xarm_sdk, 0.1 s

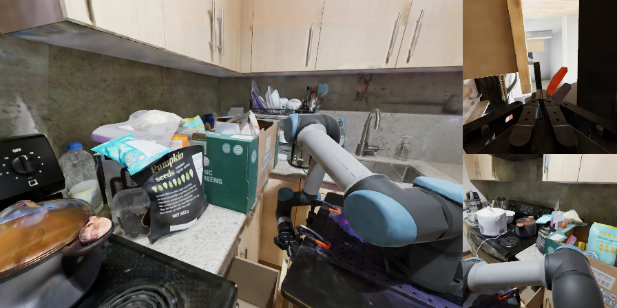R 320 -49 282, -40 91 4, -91 -41 10, 1. Camera 220 575 885, 50 -81 -31, -85 -53 1
arm.set_servo_cartesian([320.0, -48.6, 282.1, 66.5, 83.8, -179.6])
arm.set_gripper_position(12)

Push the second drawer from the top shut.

arm.set_servo_cartesian([301.8, -27.1, 272.2, 47.2, 86.6, -196.9])
arm.set_gripper_position(3)
